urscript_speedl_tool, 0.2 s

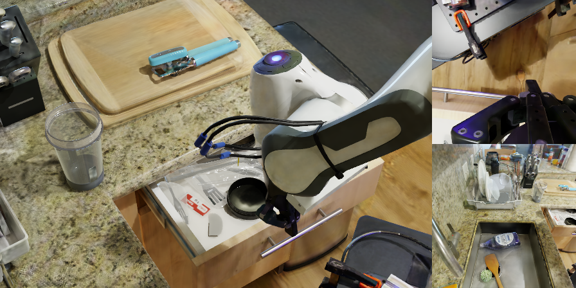R 129 946 642, 12 98 -14, -77 0 -64, 0. Camera 1190, 0 75 66, 100 0 0

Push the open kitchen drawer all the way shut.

speedl(in_tool([-0.028, -0.070, 0.129, -0.02, 0.05, 0.19]), a=5)
rq_move(255)
